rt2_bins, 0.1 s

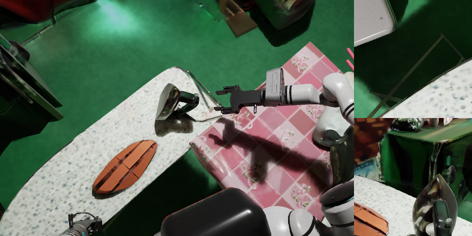R 378 -242 188, 47 74 -48, 84 -54 -2, 50. L 211 265 121, 23 -8 -97, 34 94 0, 21. Camera 119 26 1038, 29 -13 -95, -41 -91 0

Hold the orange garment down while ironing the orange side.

0 128 128 128 128 128 128 50 128 128 128 128 128 128 167
